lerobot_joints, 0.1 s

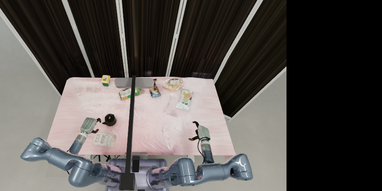R joints 6 -64 3 -105 -74 75 9, 332 -372 157, 42 70 -58, 90 -24 37, 106, tips -36 52 142, -43 149 139, -42 70 87, -53 73 70, -68 73 59. L joints -23 -66 9 -109 81 82 19, 335 283 164, 32 -39 -86, 87 -24 43, 45, tips -4 84 126, 10 121 143, 20 71 92, 35 74 76, 51 71 68. Camera -116 -31 1247, 55 1 -83, 4 -100 2
{"right_j1.pos": 5.7, "right_j2.pos": -63.8, "right_j3.pos": 2.9, "right_j4.pos": -104.7, "right_j5.pos": -74.3, "right_j6.pos": 75.0, "right_j7.pos": 8.8, "right_grip.pos": 100, "right_thumb_x.pos": -36.0, "right_thumb_y.pos": 52.1, "right_thumb_z.pos": 142.5, "right_index_x.pos": -42.7, "right_index_y.pos": 149.1, "right_index_z.pos": 138.7, "right_middle_x.pos": -42.0, "right_middle_y.pos": 69.8, "right_middle_z.pos": 87.3, "right_ring_x.pos": -53.1, "right_ring_y.pos": 73.0, "right_ring_z.pos": 69.8, "right_little_x.pos": -68.4, "right_little_y.pos": 72.7, "right_little_z.pos": 59.5, "left_j1.pos": -22.8, "left_j2.pos": -65.8, "left_j3.pos": 9.2, "left_j4.pos": -108.5, "left_j5.pos": 81.5, "left_j6.pos": 81.8, "left_j7.pos": 19.3, "left_grip.pos": 44, "left_thumb_x.pos": -4.2, "left_thumb_y.pos": 83.9, "left_thumb_z.pos": 125.9, "left_index_x.pos": 10.2, "left_index_y.pos": 121.0, "left_index_z.pos": 143.4, "left_middle_x.pos": 20.4, "left_middle_y.pos": 71.5, "left_middle_z.pos": 91.7, "left_ring_x.pos": 35.3, "left_ring_y.pos": 74.3, "left_ring_z.pos": 76.3, "left_little_x.pos": 50.8, "left_little_y.pos": 71.2, "left_little_z.pos": 67.6}

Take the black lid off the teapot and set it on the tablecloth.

{"right_j1.pos": 5.7, "right_j2.pos": -63.8, "right_j3.pos": 2.9, "right_j4.pos": -104.7, "right_j5.pos": -74.3, "right_j6.pos": 75.0, "right_j7.pos": 8.8, "right_grip.pos": 100, "right_thumb_x.pos": -36.0, "right_thumb_y.pos": 52.1, "right_thumb_z.pos": 142.5, "right_index_x.pos": -42.7, "right_index_y.pos": 149.1, "right_index_z.pos": 138.7, "right_middle_x.pos": -42.0, "right_middle_y.pos": 69.8, "right_middle_z.pos": 87.3, "right_ring_x.pos": -53.1, "right_ring_y.pos": 73.0, "right_ring_z.pos": 69.8, "right_little_x.pos": -68.4, "right_little_y.pos": 72.7, "right_little_z.pos": 59.5, "left_j1.pos": -28.4, "left_j2.pos": -62.6, "left_j3.pos": 10.8, "left_j4.pos": -101.6, "left_j5.pos": 84.8, "left_j6.pos": 76.2, "left_j7.pos": 13.0, "left_grip.pos": 24, "left_thumb_x.pos": -5.1, "left_thumb_y.pos": 88.8, "left_thumb_z.pos": 119.2, "left_index_x.pos": 10.2, "left_index_y.pos": 113.3, "left_index_z.pos": 141.7, "left_middle_x.pos": 20.4, "left_middle_y.pos": 71.5, "left_middle_z.pos": 91.7, "left_ring_x.pos": 35.3, "left_ring_y.pos": 74.3, "left_ring_z.pos": 76.3, "left_little_x.pos": 50.8, "left_little_y.pos": 71.2, "left_little_z.pos": 67.6}
